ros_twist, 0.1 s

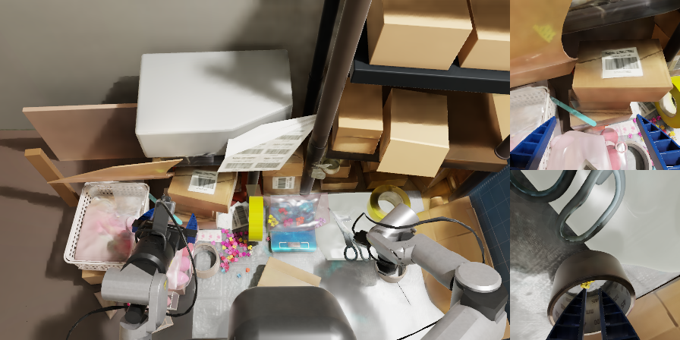R 360 -413 37, -2 -27 -96, 83 -54 13, 14. L 435 211 252, 81 -13 -58, -18 -98 -4, 93. Camera 0 25 1307, 47 -2 -88, -2 -100 2

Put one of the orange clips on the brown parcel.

right_twist: {linear: {x: -0.019, y: -0.024, z: 0.143}, angular: {x: 0.00, y: 0.00, z: 0.00}}
right_gripper: {position: 0.013}
left_twist: {linear: {x: 0.015, y: -0.200, z: -0.152}, angular: {x: 0.07, y: 0.37, z: -0.27}}
left_gripper: {position: 0.057}
